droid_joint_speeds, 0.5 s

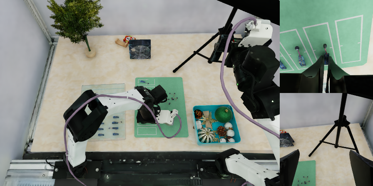R joints 21 56 78 -28 24 4, 315 -265 424, 99 -7 -11, -8 -100 -4, 86. L joints -54 112 75 -46 8 47, 215 18 22, -5 -18 -98, -98 20 1, 9. Camera -155 16 959, 49 2 -87, 0 -100 -2

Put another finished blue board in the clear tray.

[0.00, 0.00, 0.00, 0.00, 0.00, 0.00, 0.00, 0.13, -0.18, 0.01, -0.19, -0.01, 0.02, 0.96]
